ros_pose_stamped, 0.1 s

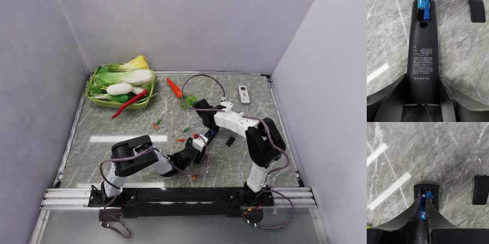R 349 -173 62, 52 -42 -75, -63 -78 1, 9. L 240 -88 18, 73 -59 -34, -63 -78 0, 47. Camera -181 20 953, 52 -3 -85, -1 -100 2
right_pose: {position: {x: 0.3491, y: -0.1729, z: 0.0621}, orientation: {x: 0.881, y: -0.311, z: 0.335, w: 0.122}}
right_gripper: {position: 0.0095}
left_pose: {position: {x: 0.2401, y: -0.0876, z: 0.0183}, orientation: {x: 0.773, y: -0.272, z: 0.540, w: 0.191}}
left_gripper: {position: 0.0474}

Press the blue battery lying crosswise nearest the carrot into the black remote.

right_pose: {position: {x: 0.3524, y: -0.1727, z: 0.0543}, orientation: {x: 0.882, y: -0.310, z: 0.335, w: 0.119}}
right_gripper: {position: 0.0000}
left_pose: {position: {x: 0.2399, y: -0.0879, z: 0.0183}, orientation: {x: 0.773, y: -0.272, z: 0.540, w: 0.191}}
left_gripper: {position: 0.0018}
